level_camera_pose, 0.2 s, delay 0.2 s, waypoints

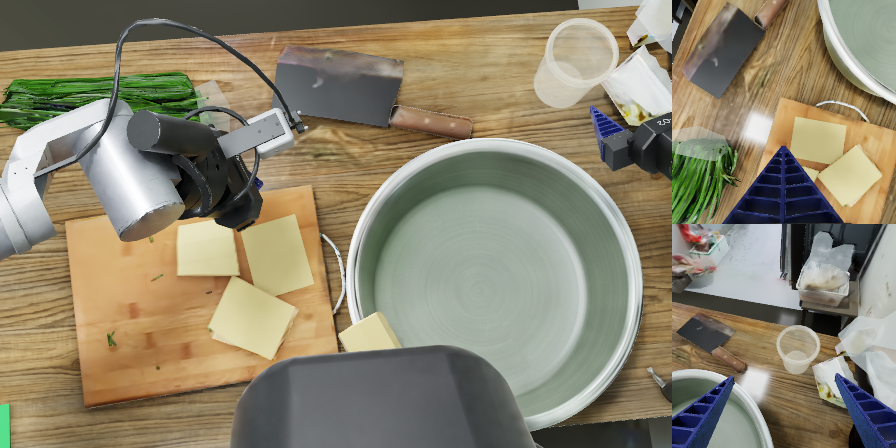R 346 890 334, -30 60 74, 93 2 37, 103. L -97 978 252, 39 90 20, 45 0 -89, 0. Camera 1148, 0 98 20, 100 0 0
R587723333470560574593502537103 L476745313539590520545500411000

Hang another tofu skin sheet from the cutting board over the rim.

R586723333470560574593502537103 L466758302534593511532500405035
